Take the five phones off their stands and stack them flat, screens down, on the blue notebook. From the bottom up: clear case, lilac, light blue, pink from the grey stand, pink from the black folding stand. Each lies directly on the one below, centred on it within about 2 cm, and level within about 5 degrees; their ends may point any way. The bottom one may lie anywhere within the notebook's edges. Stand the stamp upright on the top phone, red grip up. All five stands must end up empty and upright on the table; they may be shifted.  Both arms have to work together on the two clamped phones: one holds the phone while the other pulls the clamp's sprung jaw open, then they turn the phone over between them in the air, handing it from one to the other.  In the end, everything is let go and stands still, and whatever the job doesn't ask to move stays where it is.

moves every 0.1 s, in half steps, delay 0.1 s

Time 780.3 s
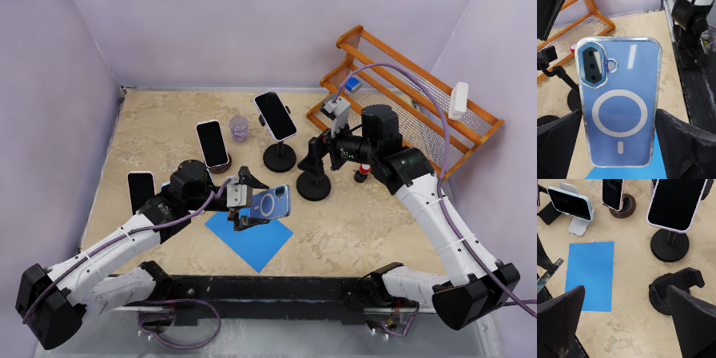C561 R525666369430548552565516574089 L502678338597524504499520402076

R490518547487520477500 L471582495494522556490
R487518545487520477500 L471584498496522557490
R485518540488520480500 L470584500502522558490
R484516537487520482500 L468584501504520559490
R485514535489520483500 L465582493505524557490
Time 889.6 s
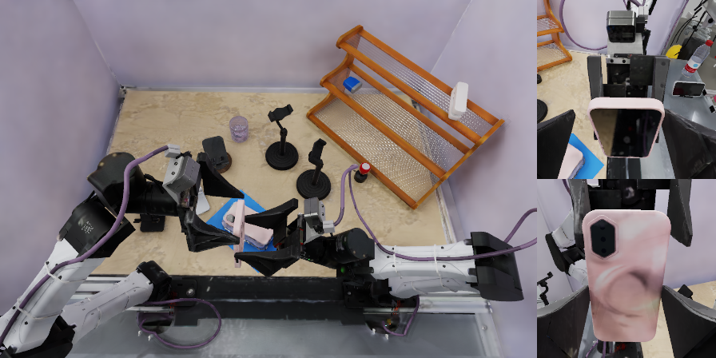C561 R486647310413454517508520598075 L488635314600506496497482402090

R490616490501502485490 L449502481493506505500
R463634509500506463490 L451488478493498505500
R446636528499512447490 L452472479491488504500
R435622544499514440490 L457462483494478503500
R426616553498516433490 L461460483495472502500
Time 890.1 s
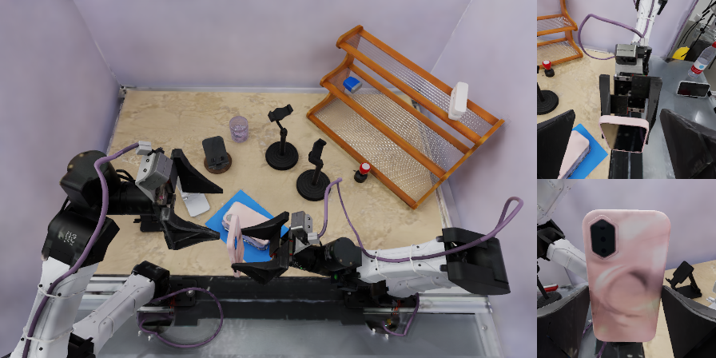C561 R482666309407467517511519597075 L479632315600506504505482402090

R427602563496516432490 L467464485495470502500
R438596568496516432490 L470466488493468501500
R452600567494516428490 L479478493493476501500
R465604565492514427490 L487490495493484501500
R480606562491512425490 L493502496490492501500
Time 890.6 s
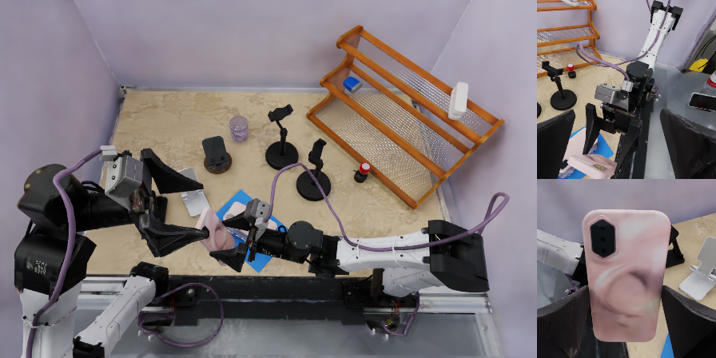C561 R469678319403499525525517595075 L474624313598504519519486403090

R492606561490512426490 L495504497490494501500
R507602558488512425490 L495504497490496501500
R517598553486510426490 L496502495492496502500
R531592549486510426490 L496502495493496501500
R541586545483508427490 L496500495493498501500
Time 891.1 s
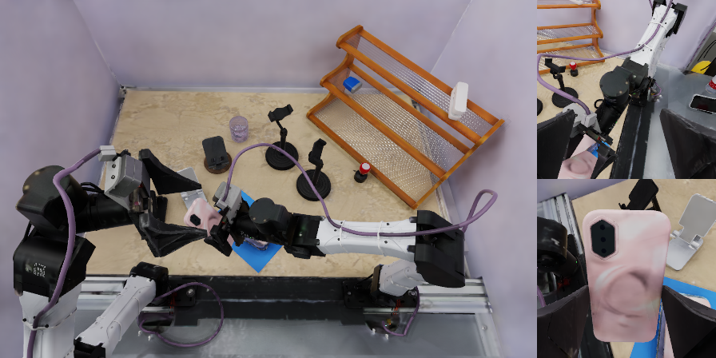C561 R465689330411534531537512592075 L473624313598505521522485404090

R555582541483508427490 L497500496495498502500
R567578536481508426490
R578572529478506427490 L500500496
R585566524477506426490 L502504501
R593560521476506428490 L502504505
